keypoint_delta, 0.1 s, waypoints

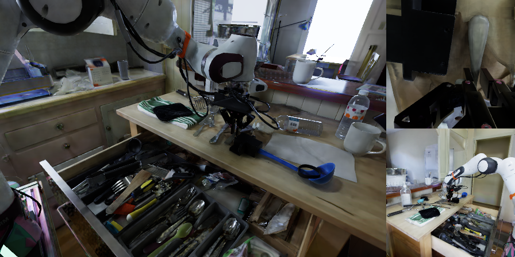R 175 371 667, 8 99 9, -81 1 59, 14. Camera 402, 1 48 88, 100 -3 0

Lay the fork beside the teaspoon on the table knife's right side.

R499506499489499510512499494
